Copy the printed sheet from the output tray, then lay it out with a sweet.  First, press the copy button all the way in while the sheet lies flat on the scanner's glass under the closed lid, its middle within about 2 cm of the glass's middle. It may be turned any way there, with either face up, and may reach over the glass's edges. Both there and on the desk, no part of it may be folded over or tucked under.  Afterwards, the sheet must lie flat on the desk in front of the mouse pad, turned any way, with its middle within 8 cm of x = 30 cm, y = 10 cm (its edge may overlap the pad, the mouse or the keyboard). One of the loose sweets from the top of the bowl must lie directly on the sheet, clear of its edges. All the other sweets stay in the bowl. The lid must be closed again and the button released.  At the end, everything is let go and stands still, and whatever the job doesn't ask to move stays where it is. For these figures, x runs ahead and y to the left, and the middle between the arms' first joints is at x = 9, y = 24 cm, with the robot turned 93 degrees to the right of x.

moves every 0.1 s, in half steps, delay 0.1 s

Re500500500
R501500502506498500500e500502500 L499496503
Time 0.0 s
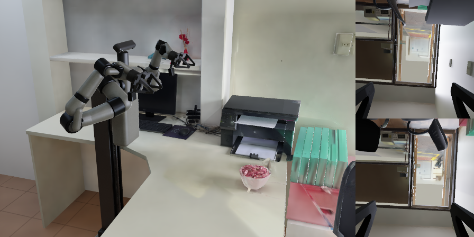C520 R474600613585541468535501594089e378635609 L517597730585538465536504593089e450637796

R502500506512494498500e502506499 L499494503
R506500511520490497500e504508500 L501496502
R505494513528488494500e506510500
R506488515534486494500e508512499
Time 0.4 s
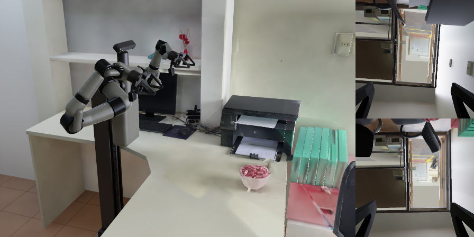C520 R476601616587544478529490595089e379636608 L517597730585538465536504593089e450637796

R504484518538482492500e510514498
R505478519543480490500e510516498
R505470519549478488500e513518500
R503462518555476486500e515520499
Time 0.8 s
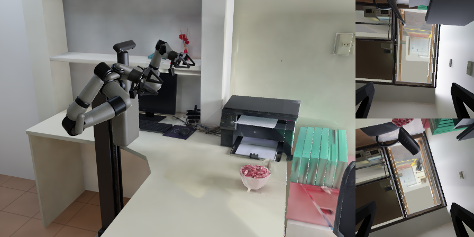C520 R477598620590543504515460591089e381639608 L517597730585538465536504593089e450637796

R499454515558474483500e516522498
R496446508561472481500e521524499
R493436498567470479500e525524497
R489428487571468478500e526526497
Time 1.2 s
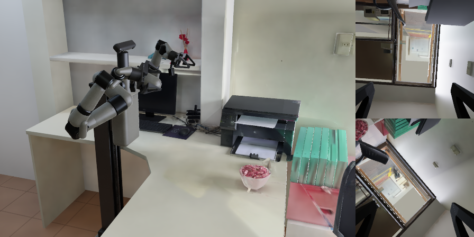C520 R477589622589523538492425565089e385643607 L517597730585538465536504593089e450637796

R485424476573466477500e531526497
R485422459576466476500e533526498
R484422444581466476500e536528499
R485430426583466476500e539528501
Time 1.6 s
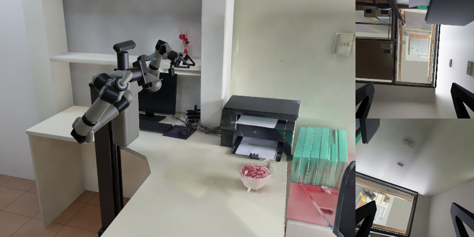C520 R475576617579489560472406520089e390648607 L517597730585538465536504593089e450637796

R490440410585464475500e543528501
R499454394586464479500e548526502
R511470381587462481500e550524503
R524488376589462482500e553522504
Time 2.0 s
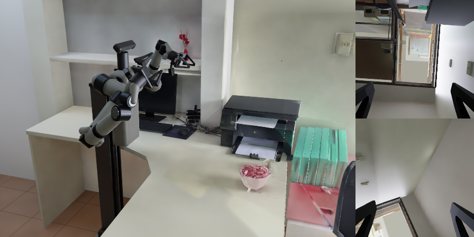C520 R476566595555436553463424447089e400654607 L517597730585538465536504593089e450637796

R545510374591462485500e554522508
R562532381588460489500e557520509
R585552391587458493500e559516510
R605570410587458498500e558514513
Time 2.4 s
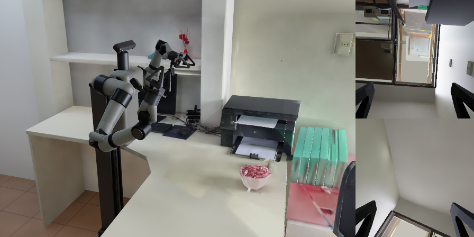C520 R489572571541410516482475405089e411657609 L517597730585538465536504593089e450637796

R626586436584456503500e559510514
R644598463580454509500e561506514
R658608495577452512500e561504516
R665610530572452516500e560500518
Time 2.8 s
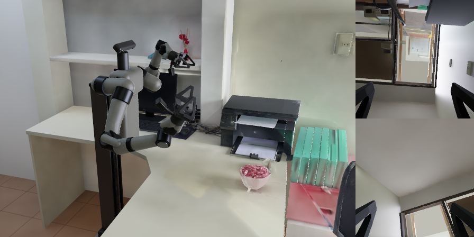C520 R515591562546413481510527404089e420659611 L517597730585538465536504593089e450637796

R666612566567452520500e559498521
R660610598560450523500e557496521
R652608627555450527500e554492520
R639604651550450531500e553490521
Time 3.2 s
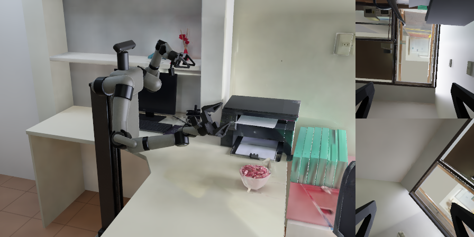C520 R552619581573441465531573440089e433659616 L517597730585538465536504593089e450637796

R622596672543450531500e551488522
R601588686537450531500e549486522
R581582694532452533500e544486522
R557576694527454533500e540486521
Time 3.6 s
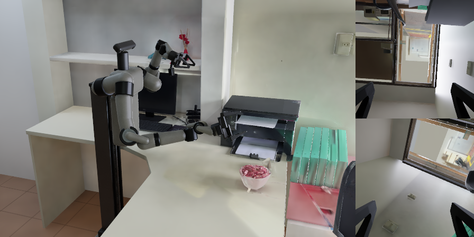C520 R571638614592466479528591470089e441657619 L517597730585538465536504593089e450637796

R538570693522456530500e537484520
R520566685516458530500e533484520
R504562671511462530500e530486519
R491554655510464526500e528486517
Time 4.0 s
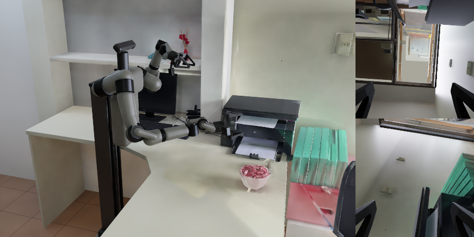C520 R577656657599492509509599491089e448654624 L517597730585538465536504593089e450637796

R482548641507468525500e523486515
R477544622504472522500e520488514
R475536605503474518500e518488513
R476532584502478516500e515490512
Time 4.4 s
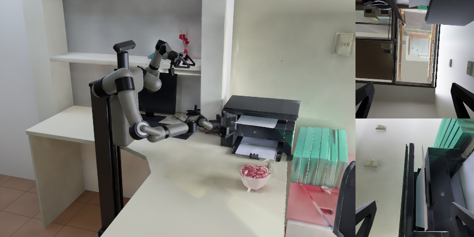C520 R572667682595507530494600495089e452652626 L517597730585538465536504593089e450637796

R479526565500484513500e512492508
R485516546499490509500e509494507
R491508529500494504500e506496504
R498500511e505496502
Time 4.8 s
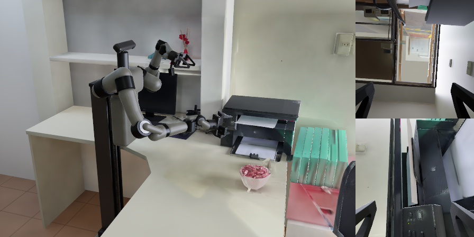C520 R569671691592513537488599494089e453651628 L517597730585538465536504593089e450637796

R501498504
R501498504
hold
R501498504
R500498504
R501498502
